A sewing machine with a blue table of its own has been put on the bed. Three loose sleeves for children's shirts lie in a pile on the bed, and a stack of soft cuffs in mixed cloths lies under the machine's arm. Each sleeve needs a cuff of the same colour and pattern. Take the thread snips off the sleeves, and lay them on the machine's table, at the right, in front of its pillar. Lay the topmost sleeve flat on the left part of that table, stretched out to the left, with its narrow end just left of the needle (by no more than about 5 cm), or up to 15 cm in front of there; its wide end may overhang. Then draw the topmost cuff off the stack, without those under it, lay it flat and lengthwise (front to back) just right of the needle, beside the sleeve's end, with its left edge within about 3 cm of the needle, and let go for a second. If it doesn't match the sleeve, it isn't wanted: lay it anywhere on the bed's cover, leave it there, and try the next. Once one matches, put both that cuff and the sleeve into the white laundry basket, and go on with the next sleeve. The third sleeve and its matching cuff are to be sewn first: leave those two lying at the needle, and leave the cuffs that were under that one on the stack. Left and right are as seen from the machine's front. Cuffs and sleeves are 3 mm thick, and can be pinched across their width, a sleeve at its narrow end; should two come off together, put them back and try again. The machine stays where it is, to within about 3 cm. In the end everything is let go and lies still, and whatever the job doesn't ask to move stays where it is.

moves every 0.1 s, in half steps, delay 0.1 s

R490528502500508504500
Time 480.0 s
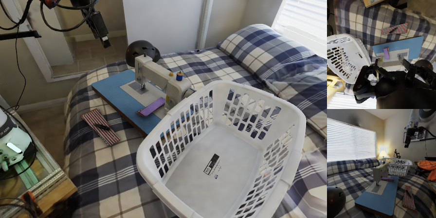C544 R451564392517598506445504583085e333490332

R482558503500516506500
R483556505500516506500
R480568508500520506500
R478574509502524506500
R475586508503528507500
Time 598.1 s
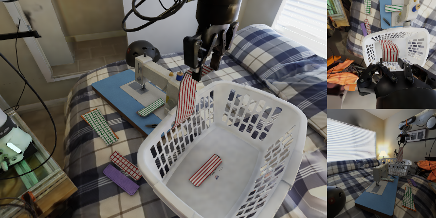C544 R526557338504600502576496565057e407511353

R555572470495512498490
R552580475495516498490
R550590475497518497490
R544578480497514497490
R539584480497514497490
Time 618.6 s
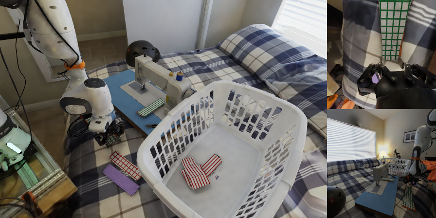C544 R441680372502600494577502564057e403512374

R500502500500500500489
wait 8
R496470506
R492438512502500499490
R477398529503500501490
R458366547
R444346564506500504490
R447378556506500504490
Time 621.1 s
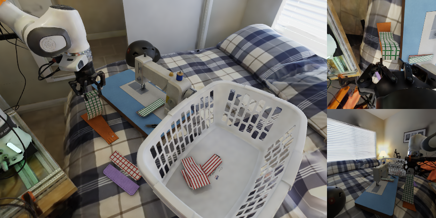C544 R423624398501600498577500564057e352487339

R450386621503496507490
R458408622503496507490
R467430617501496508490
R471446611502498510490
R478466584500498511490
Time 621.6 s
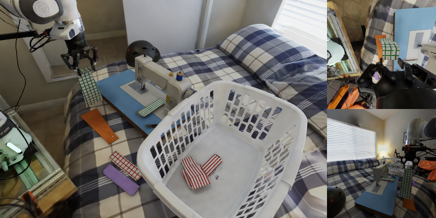C544 R416605417502600500575499566057e347488334

R479476588497498510490
R480480594497498510490
R477478610497498510490
R480484594499498509490
R479486599498498512490
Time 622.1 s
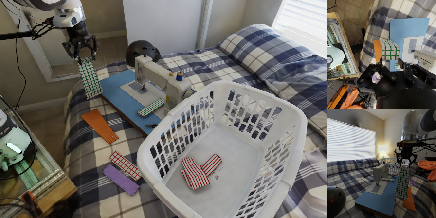C544 R414600430501600499574500567057e350487340

R478490601498496512490
R476488613498496512490
R479492597497496510490
R476494600497496510490
R476498607498498512490
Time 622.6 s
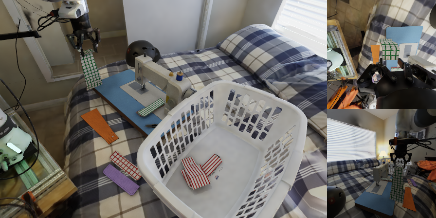C544 R413598444500600499573501569057e354487351

R475496616500498511490
R477498598500498511490
R476502602497496510490
R476504607498496512490
R474506618498496512490
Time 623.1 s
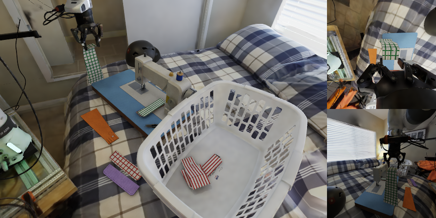C544 R412597458498600499572502570057e357488362

R474506601498496512490
R483530593498496512490
R493550585498496512490
R499562582498496512490
R506576558500496511490
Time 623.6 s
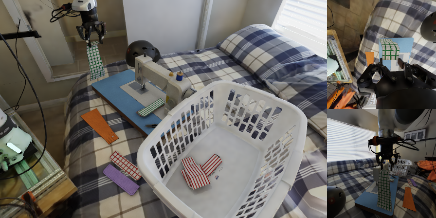C544 R413601470497600497571504570057e361491373

R514584535501496508490
R520588513503496507490
R514566507505496507490
R514566499506496509490
R513568490507496508490
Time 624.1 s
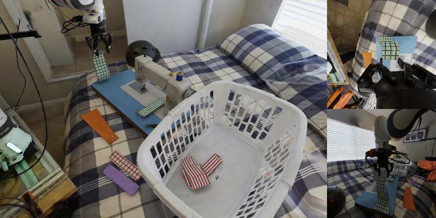C544 R418613472496600495571507570057e365495383

R515578483507496506490
R508564488505496507490
R508568488505496507490
R510572487505496507490
R517580483507498506490
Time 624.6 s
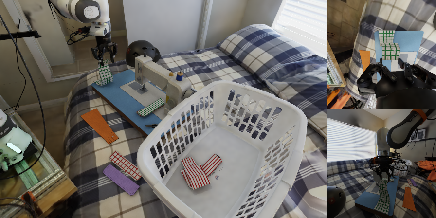C544 R424626466495600495570507571057e369498386

R511566489507498506490
R514570488504498505490
R516572485504496505490
R519582482506496504490
R513568488506498504490
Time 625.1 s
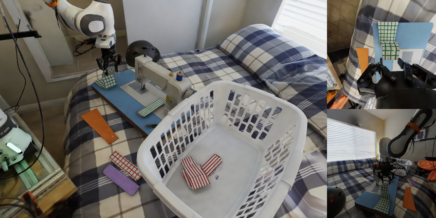C544 R429638460495600495570507571057e373501389

R516572487504498505490
R518574486504498505490
R523582482506498504490
R517568489506498504490
R516568487504498505490
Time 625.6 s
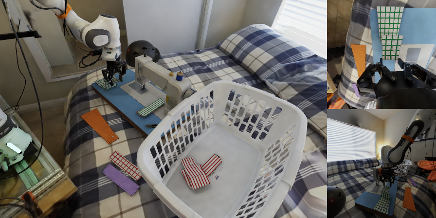C544 R434650454494600496570507571057e378505393

R513564490504496505490
R512560493506496504490
R507548501506498504490
R506542504506498504490
R505536507505498502490
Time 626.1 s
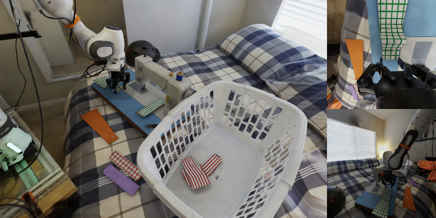C544 R439659448494600495570508571057e382510396

R506532509505498502490
R504528511506498504490
R503524512506498504490
R503524514506498504490
R503522514506498504490
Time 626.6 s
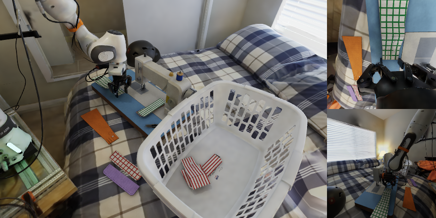C544 R441663445494600495570508571057e384511396

R503524514506498504490
R505524513505498502490
R502522516505498502490
R499518518505498502490
R496516521506498504490
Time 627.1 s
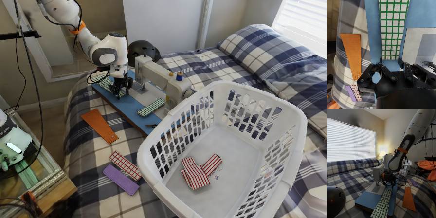C544 R443665443494600495570507571057e386513397

R494512522506498504490
R494512522506498504490
R494512522506498504490
R495512519
R498510512
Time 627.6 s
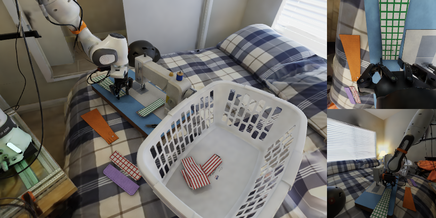C544 R442665445493600497570507572057e386513397

R500506506
hold
hold
hold
R499496498
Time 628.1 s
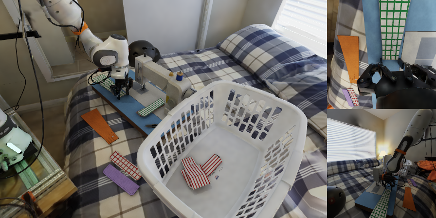C544 R442667446492600498569507572057e387515398

R499496498
R497496499
R497496499
R497496499
R497496499
R497496499
R497496499
R497496499
R497496499
R497496499
hold
hold
R497498497
R497500497
R497500497
R497500497
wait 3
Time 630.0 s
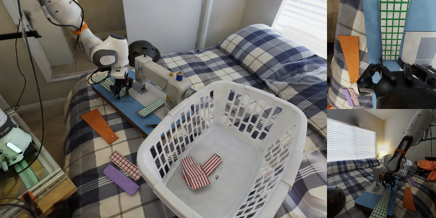C544 R442666446492600498569507572057e387514398

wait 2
R500500500497500499517
R500500500497500499517
R500500500497500499517
R502500499497500499508
hold
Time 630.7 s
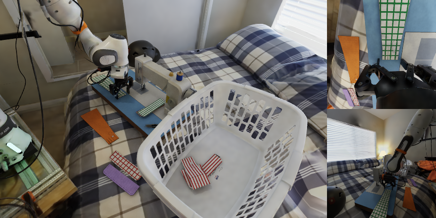C544 R441666446492600498569507572074e387514398

R505500496
R505500496
R503500497
hold
hold
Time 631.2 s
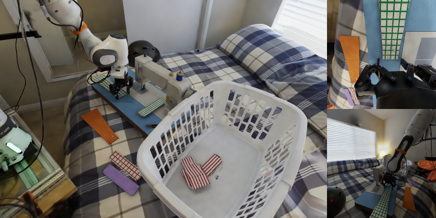C544 R442666446493600497569507572074e386514398

hold
R502478495502492499500
R503456490502484499500
R502454478504468499500
R499460466506456498500
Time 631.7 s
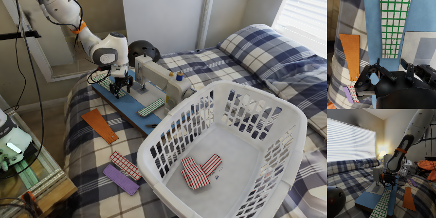C544 R443664446494600497566507574074e386513397

R500478457506448498500
R504492451505446496500
R514502454507444495500
R518506458507442497500
R526506462508442499500
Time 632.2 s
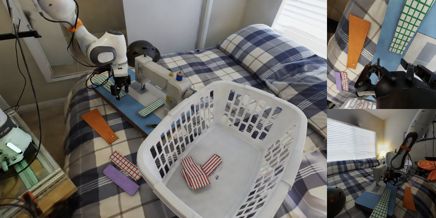C544 R444660438496600495541506591074e385509392

R533504463508442499500
R541500462509442501500
R545498462507442501500
R550496465508442503500
R556494467508442503500
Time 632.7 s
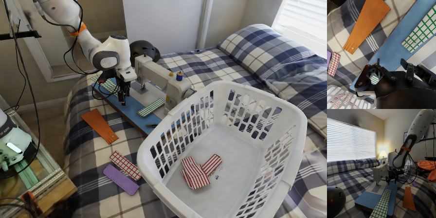C544 R450661429496600495507505600074e390509387

R558492468508442503494
R558490468507442506494
R556490469507442506494
R557490471507442506500
R555492471507442506500
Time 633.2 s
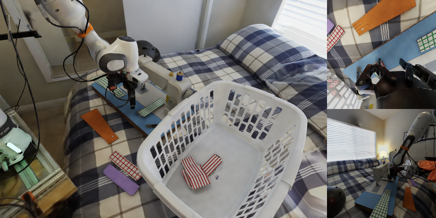C544 R460659421496600496473503596067e395509381

R553496472507442506500
R552502473507442506500
R552508473509442505500
R540512486508458503500
R535524490506464504500
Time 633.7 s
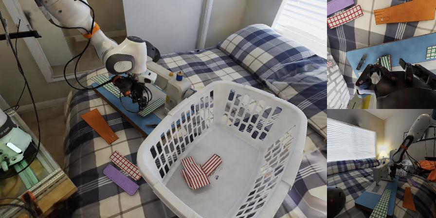C544 R469656413494600496442500581066e399509376

R528530495506466504500
R527534498506468504500
R526530500505476502500
R523530504505482502500
R518530508507488501500
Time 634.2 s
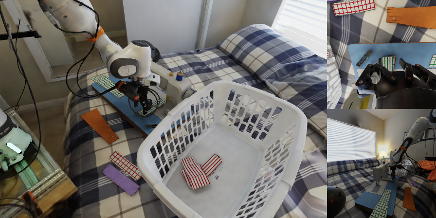C544 R472659409493600495429498570066e402511374

R515532511507490501500
R514534509507492501500
R517534510506492500500
R517530510506492500500
R518524512506494498500
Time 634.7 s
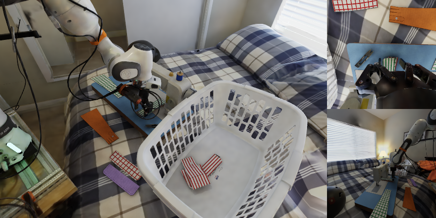C544 R473662409492600495426497568066e404513374

R517520515507496497500
R517516515507496497500
R516516513507496497500
R516514513507496497500
R513514512506498498500
